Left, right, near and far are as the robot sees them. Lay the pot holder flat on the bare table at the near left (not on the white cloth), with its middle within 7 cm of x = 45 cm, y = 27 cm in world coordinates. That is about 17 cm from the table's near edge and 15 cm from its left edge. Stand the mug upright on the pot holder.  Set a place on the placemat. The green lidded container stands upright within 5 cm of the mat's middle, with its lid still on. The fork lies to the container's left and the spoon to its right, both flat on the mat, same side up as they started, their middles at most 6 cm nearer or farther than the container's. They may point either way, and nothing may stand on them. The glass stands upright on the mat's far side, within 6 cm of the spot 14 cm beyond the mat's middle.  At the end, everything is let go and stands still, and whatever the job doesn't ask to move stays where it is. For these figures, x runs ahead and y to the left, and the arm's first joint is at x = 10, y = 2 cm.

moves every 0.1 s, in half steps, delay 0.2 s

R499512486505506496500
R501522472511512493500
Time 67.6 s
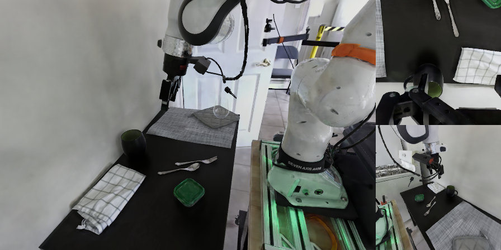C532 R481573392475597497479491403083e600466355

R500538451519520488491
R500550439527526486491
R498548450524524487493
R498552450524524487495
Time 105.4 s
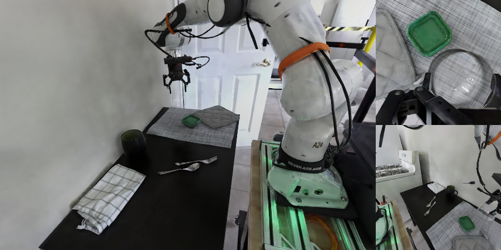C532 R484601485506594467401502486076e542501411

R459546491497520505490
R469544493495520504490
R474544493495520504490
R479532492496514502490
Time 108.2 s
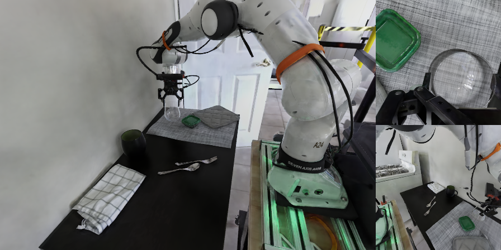C532 R474619483497594466400500508076e537509413

hold
hold
hold
hold
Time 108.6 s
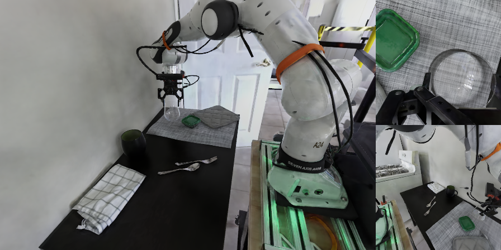C532 R473619483497594466400499508076e537509414

R503500499501498498514
R503500499501498498508
R503500499501498498508
R503500499
R504500498
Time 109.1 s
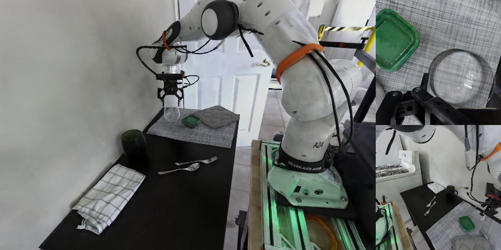C532 R473619483497594466400499508081e537509414

R504500498
R504500498
hold
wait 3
R502476508
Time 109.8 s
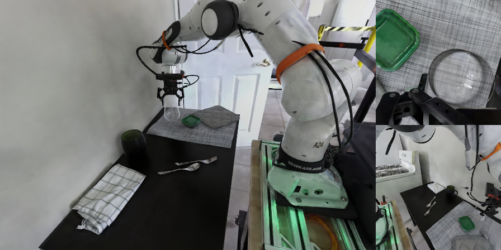C532 R473619483497594466400500507083e537509414

R504450516
R512430522502490501500
R522418525503480502500
R534432525506466506495
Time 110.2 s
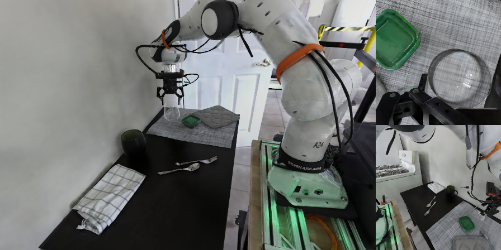C532 R473616483498594466400500506083e537508413

R540450527506458506495
R545470525507452507493
R548482525507450507500
R548490525506448509495
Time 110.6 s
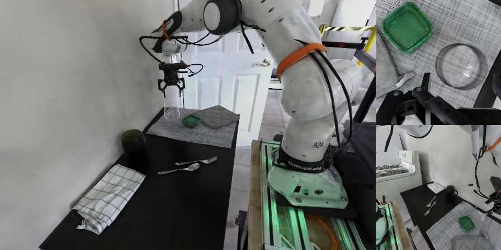C532 R476607486501595468400499492078e539506413

R550492521504448509500
R550496519504446509495
R550498519505446510500
R548500518504446512495
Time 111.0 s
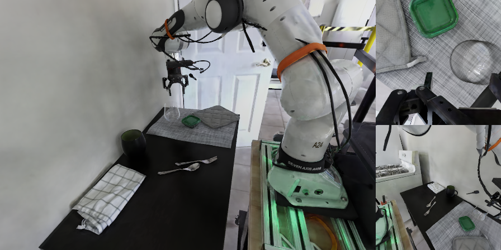C532 R483605491506596473406497466073e541504413

R546502517505448515500
R543504517505448515495
R543508517505448515500
R543510514503446514494
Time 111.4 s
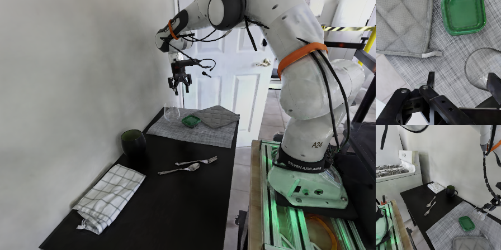C532 R491605495510597477421494439067e543503413

R543512514502446515500
R540514515502446515494
R541516518502448515500
R539518517502448515500
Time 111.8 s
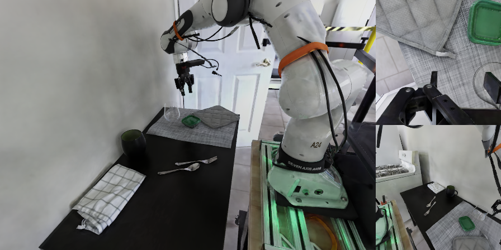C532 R497607498511597479438491422060e546501414

R539518517502446515500
R537520516500446516495
R537520516500446516495
R534522516500446516493
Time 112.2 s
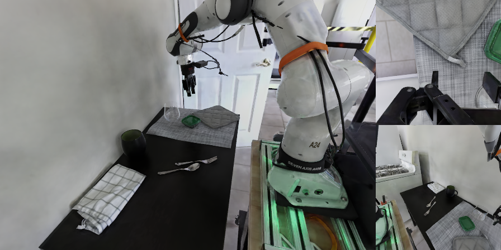C532 R504610502511598482465487407058e549500415

R533524518500448516500
R532528517498448515495
R531532519499446513500
R527538521499446513495
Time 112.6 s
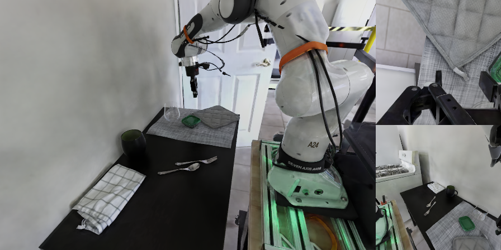C532 R510613504510598482492483402050e552500417

R524544522496446514500
R518548520496448514495
R514548520496450514500
R504540521498462511500
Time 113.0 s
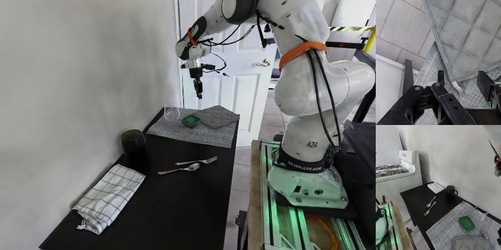C532 R515617505511598482519480404045e555501419

R497536520499472509500
R493532519500480507500
R491530518502484508500
R491530518502486508500
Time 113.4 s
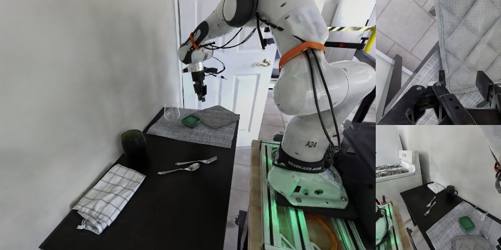C532 R518622506512597481538477410042e556504421

R491530518502488508500
R492530516502488508500
R491528518502490508500
R491522518502492508500
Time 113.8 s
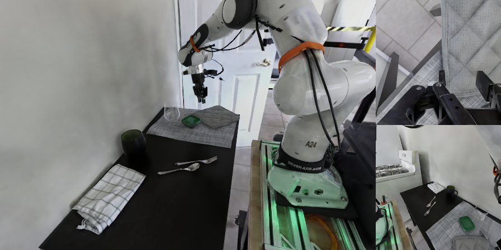C532 R518624505513597480544477413042e556505422

R491516518503496507500
R490512520503498507500
R489510519503500507500
R490510517503500507500
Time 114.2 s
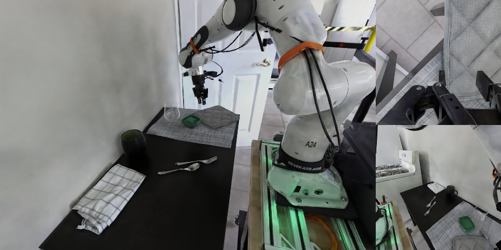C532 R519626505513597480547476415042e556507422

R491510515503500507500
R492510514504500505500
R494506510
R497504505
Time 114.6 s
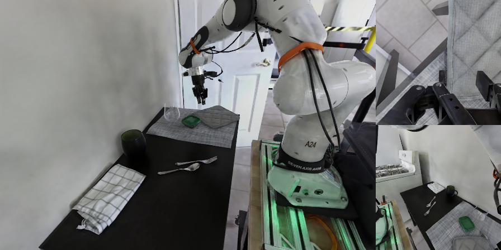C532 R518627506512597481548477415042e556507423

hold
hold
hold
hold
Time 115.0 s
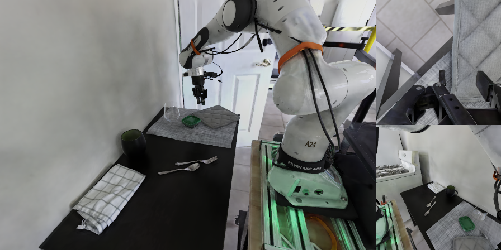C532 R517628508510598482548479415042e556508424

hold
R496514491
R492528486
R492530483
R494536482
R499534483
R502530485
R504526486
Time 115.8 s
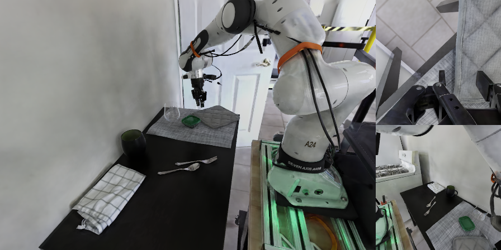C532 R516632507509598482549480415042e556510424

R504522486
R506518487
R506516487
R506514487
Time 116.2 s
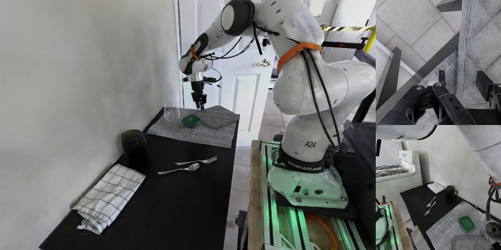C532 R516636506509598482549480415042e556511425

R505512489
R506510490
R506510490
R506508490
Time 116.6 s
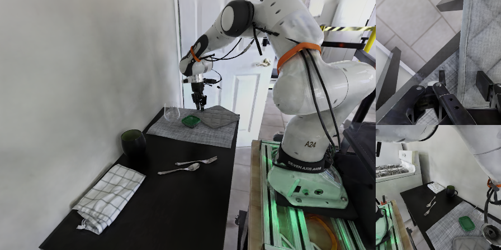C532 R516637506509598482549480415042e556512425

R506506490
R506504490
R505504491
R505502491
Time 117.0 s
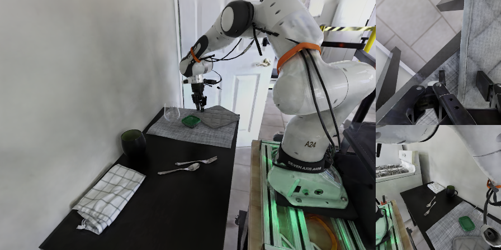C532 R516638506509598482549480415042e556512425

R505502491499502497460
R505502491499502497460
R506502490499502497460
R504502493498502499469
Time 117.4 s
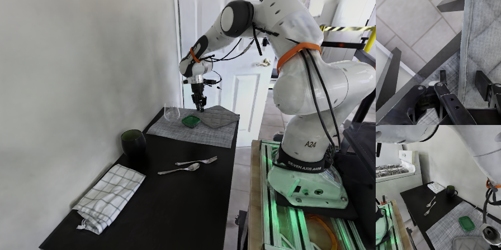C532 R516638506509598482549480415040e555512425

R501504498500502500478
R502508497498502499486
R504510498498502499490
R504508498498500499490
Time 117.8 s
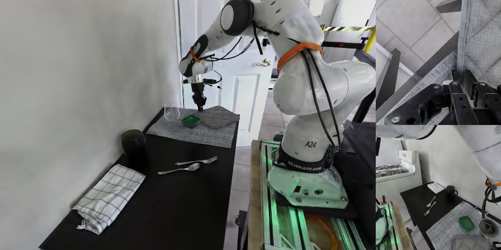C532 R516637505510598482548480415010e555511424

R501508498498500499490
R501508498
R503508499
R503508499
R503508499
R503508499
R501508498
R501508498
R503508499
R503508499
R501508498
R501508498
R501508498
R503488499
R504468498
R505422491
R508378486
R518336471
R515358472
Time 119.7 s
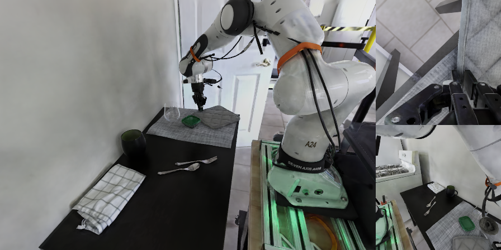C532 R517636505511598482548479415010e555509423

R520352456
R520348451
R521334450495502504490
R515366460497502505490
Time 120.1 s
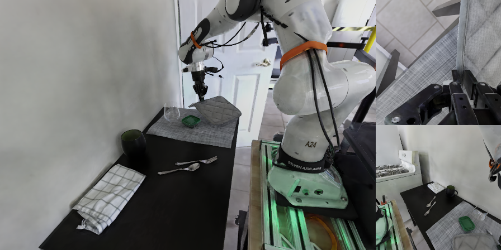C532 R518620503512598483548480415010e557500418

R510358464497502505490
R506352466496502507490
R495350439496506507490
R484350411496508507490
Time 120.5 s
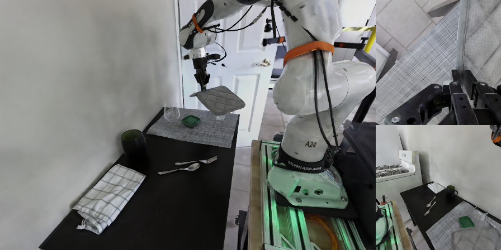C532 R521599498513598483547479414010e560488409

R478380390497510505490
R473410380498510503490
R473436380498510503490
R480456403498508503490
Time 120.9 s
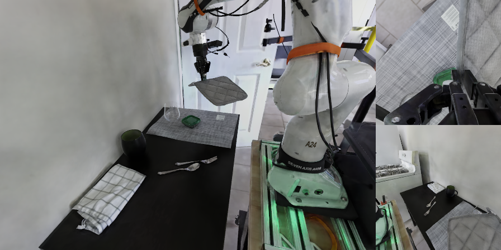C532 R520582490511598482544479412010e563480400

R480464406500508504490
R477468407500508504490
R472470401501510505490
R473470418503508507490
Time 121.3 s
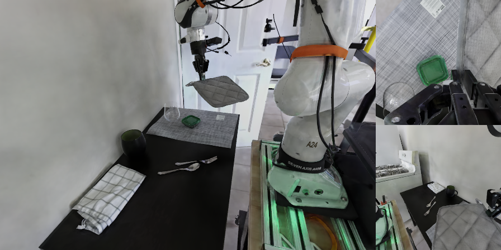C532 R517578476511597480540477411010e565473390

R472470415503508507490
R472470412503508507490
R468472403503508507490
R472474419503506507490
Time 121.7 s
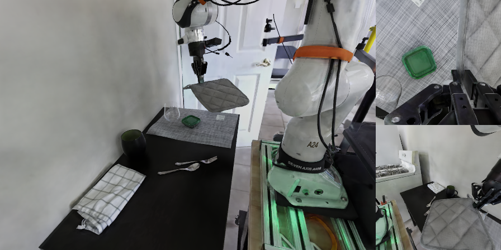C532 R515578465511597479537477410010e566470383

R471474417503508507490
R471474414503508507490
R466476406503510507490
R469476420503508507490
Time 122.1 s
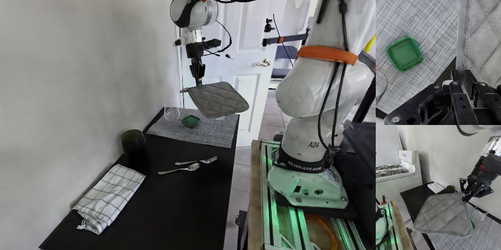C532 R512577453510597479533477409010e568467375

R468476417504508505490
R467476416503508507490
R465476408503508507490
R469476425503506507490
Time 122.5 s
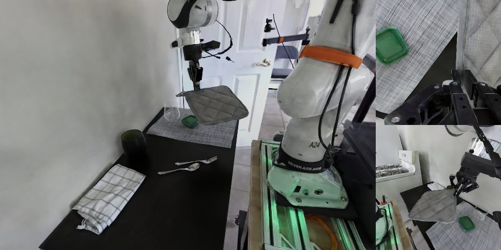C532 R509577441509597478529477407010e570465368

R468478422506508506490
R466478418506508506490
R463480407504510505490
R468480422503506507490
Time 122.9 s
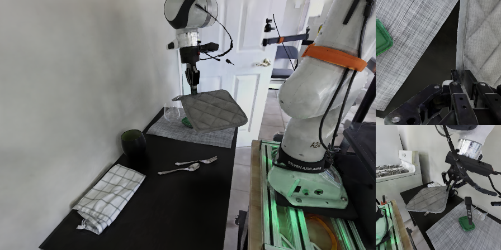C532 R505577429508597478526477406010e573464361

R468480422503508507490
R466480421503508507490
R461482410503508507490
R466482425504506505490
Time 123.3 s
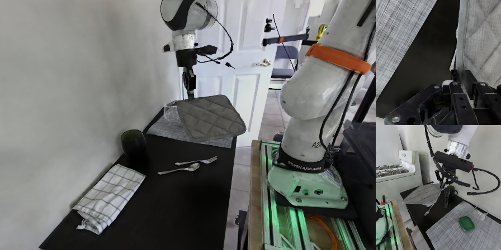C532 R501577416507597478522477405010e576464354

R465482423504508505490
R463484419504508505490
R458484411503510507490
R463484426503506507490
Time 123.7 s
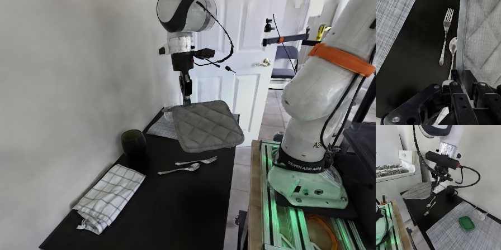C532 R498577404507597478518478404010e579464349

R463486423501506505490
R462486420501508505490
R457488410501508505490
R462488425502506504490
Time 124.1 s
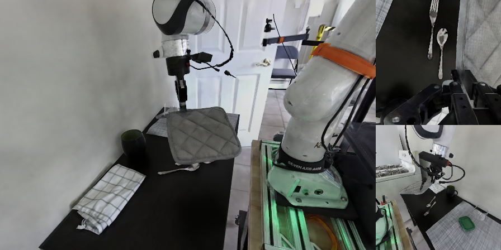C532 R494578394506598479515478404010e581464346

R461488422504506505490
R460490419501508505490
R457492410501510505490
R462490425501508505490
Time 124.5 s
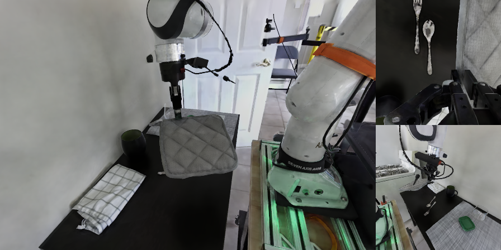C532 R490579381505598479511478403010e582465343

R461492422501506505490
R456494419501508505490
R452498410501508505490
R458496423500506504490
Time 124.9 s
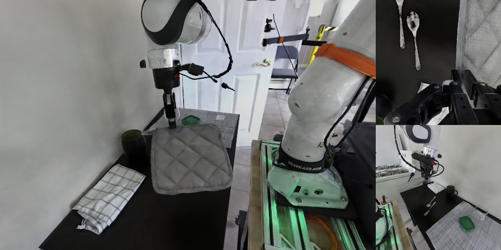C532 R485580370504598479507479403010e583465341

R457502420500506504490
R453510420498506503490
R448518409498508503490
R454516422496506502490
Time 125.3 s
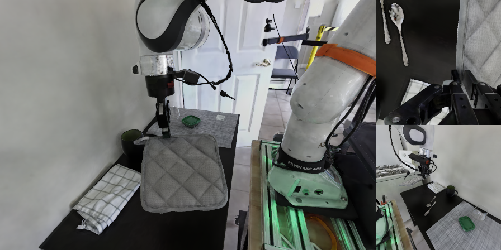C532 R482581361503598480504480402010e583465340

R456532431496506502490
R456548438495508504490
R456564438495508504490
R462550447495506501490
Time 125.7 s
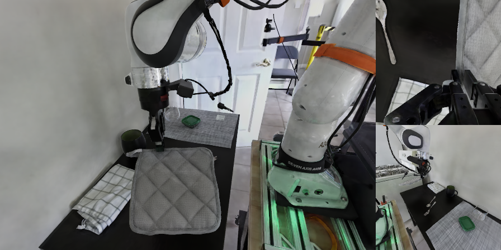C532 R478586350501598481500481402010e580465342

R471558463495506501490
R474564482495506501490
R478578494496506502490
R480566495
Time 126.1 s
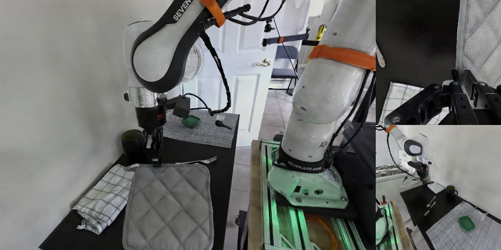C532 R475596345500598481496481402010e573465346

R481570505
R478570512
R479578522
R478564521
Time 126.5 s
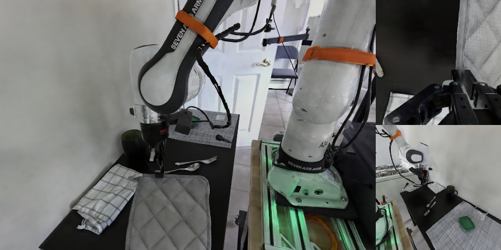C532 R476606346499598480493480402010e565465352

R477570519
R476570516
R476570513
R474550508
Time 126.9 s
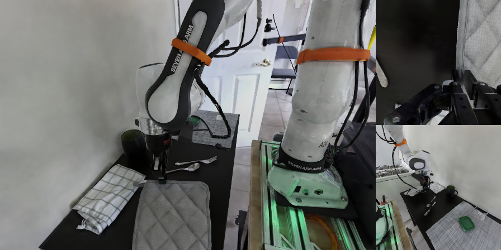C532 R476619350500598481493481402010e554469361

R473544502
R469536497
R465530495
R465520495
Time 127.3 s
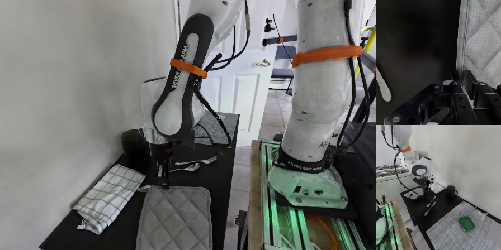C532 R478628353500598480493480402010e546473368

R465518495
R465514495
R464514497
R465510495
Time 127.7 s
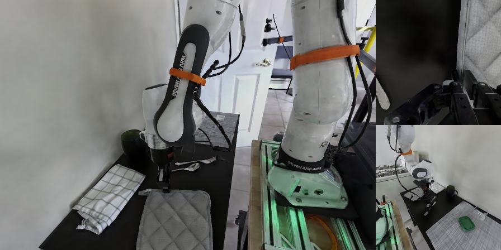C532 R478632353500598480493480402010e543475370

R465508495
R465510495
R466508498
R466506498
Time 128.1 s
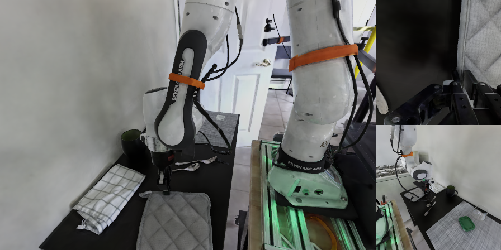C532 R478635353500598480493480402010e540477371

R466504498
R466502498
R466498498
R466496498
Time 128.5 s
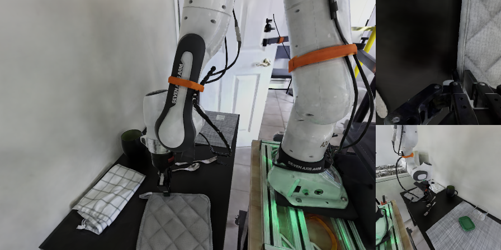C532 R478636353500598480493480402010e539478372

R466496498
R466494498
R472496497498500503524
R482498498499500502524
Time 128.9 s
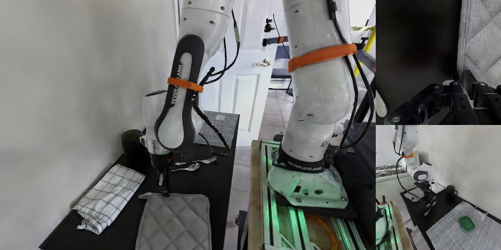C532 R476637353500598480493480402010e538478372

R492500498498500499524
R499500497498500499516
R503500499498500499508
R505498499
